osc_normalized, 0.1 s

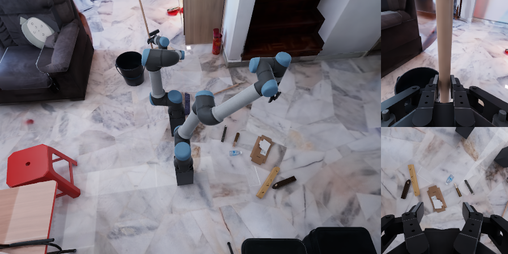R 521 -159 906, -5 -2 -100, -56 83 1, 60. L -156 844 645, -44 78 -44, 86 51 4, 17. Camera -50 -978 1971, 8 53 -84, 99 -14 0

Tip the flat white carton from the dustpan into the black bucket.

[0.000, 0.000, 0.000, 0.000, 0.000, 0.000, -0.42, -0.185, 0.116, 0.014, -0.004, 0.017, 0.004, 1.00]
